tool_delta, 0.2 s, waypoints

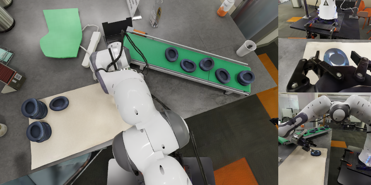R 40 759 162, 31 43 -85, -94 1 -35, 88. Camera 818, 9 94 32, 100 -9 0

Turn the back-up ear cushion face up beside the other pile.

R502502470500486500501
